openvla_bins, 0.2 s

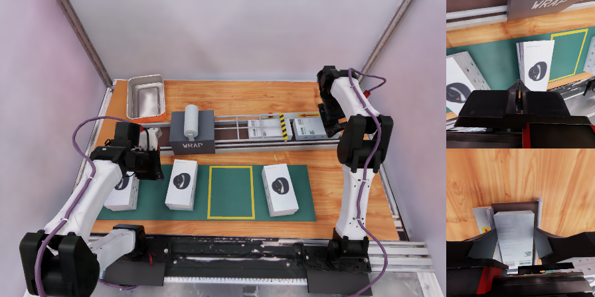R 405 -86 960, 50 45 74, 2 85 -53, 79. L -202 88 819, 33 12 94, 94 0 -33, 3. Camera 855, -2 -51 -86

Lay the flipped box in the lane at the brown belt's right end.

128 129 128 127 128 129 204 128 128 128 128 128 128 6
